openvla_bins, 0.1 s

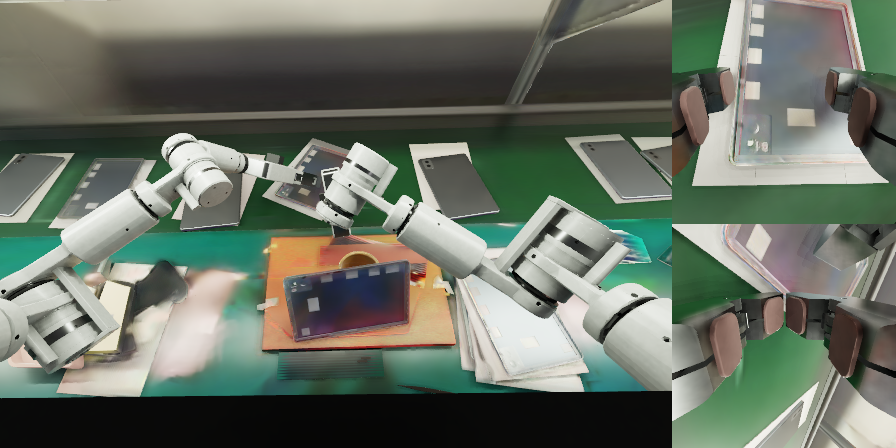R 5 -91 972, 1 -17 98, -15 -97 -17, 14. L -108 -145 996, 39 -2 92, 88 31 -36, 102. Base. Head 0 54. Camera 748, -1 -59 -81

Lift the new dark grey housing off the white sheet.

128 128 128 128 128 128 34 128 127 127 128 129 127 255 128 128 128 128 128
